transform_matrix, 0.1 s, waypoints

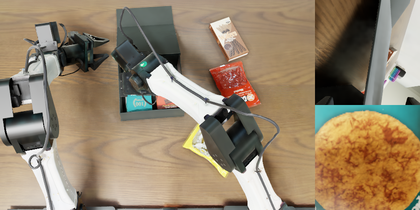R 384 92 49, 23 15 -96, 8 -99 -14, 70. L 508 195 75, 46 -76 -46, 58 -13 81, 48. Camera 34 47 903, 33 -2 -95, -1 -100 2
right matrix: 0.970 0.078 0.230 0.384 0.044 -0.987 0.152 0.092 0.239 -0.138 -0.961 0.049; gripper: 0.070
left matrix: 0.675 0.575 0.462 0.508 0.635 -0.134 -0.761 0.195 -0.376 0.807 -0.456 0.075; gripper: 0.048

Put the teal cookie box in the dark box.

right matrix: 0.971 0.079 0.227 0.385 0.046 -0.988 0.148 0.091 0.235 -0.133 -0.963 0.039; gripper: 0.029
left matrix: 0.674 0.575 0.463 0.508 0.636 -0.134 -0.760 0.194 -0.375 0.807 -0.456 0.075; gripper: 0.049
